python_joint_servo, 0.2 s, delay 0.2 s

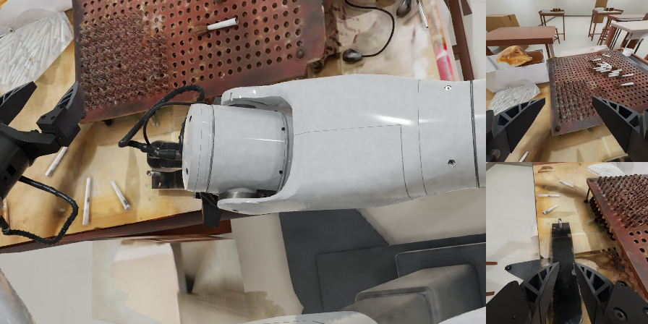R joints -56 -64 10 -115 46 57 -9, 234 145 42, 13 60 -79, 98 -22 -1, 26. L joints 117 -83 -125 -134 9 49 -55, 356 312 145, 78 -20 -59, -26 -97 0, 90. Camera 110 -236 709, 16 45 -88, -13 -88 -47
right.servo_j([-0.977, -1.116, 0.176, -2.009, 0.804, 0.995, -0.163])
right.gripper.move(0.026)
left.servo_j([2.038, -1.452, -2.185, -2.337, 0.158, 0.851, -0.964])
left.gripper.move(0.090)

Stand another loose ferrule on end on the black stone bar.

right.servo_j([-0.477, -1.219, -0.127, -1.998, 1.976, 1.036, -0.981])
